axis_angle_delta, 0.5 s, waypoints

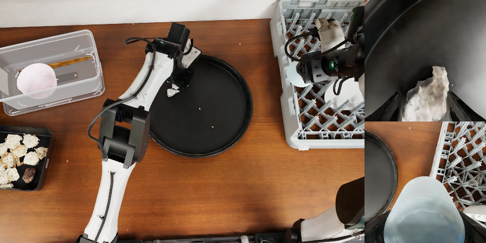R 418 -298 240, 47 10 -88, 19 -98 -1, 64. L 517 25 23, 21 -19 -96, -60 -80 3, 49. Camera 28 47 893, 37 -2 -93, -5 -100 0

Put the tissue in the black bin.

right position: 0.0 0.0 0.0; rotation: 0.46 0.66 -0.60 0.1; gripper: 5.9
left position: 0.1 -0.1 -0.3; rotation: -0.19 -0.98 -0.05 0.6; gripper: 3.6
